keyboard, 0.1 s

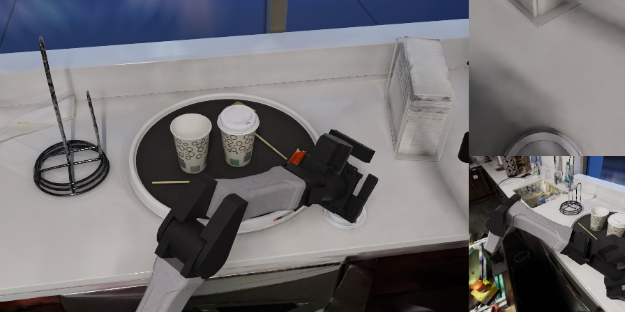R 226 922 872, 55 59 59, 73 0 -68, 74. Camera 965, 0 67 74, 100 0 0

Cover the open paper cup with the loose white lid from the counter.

-
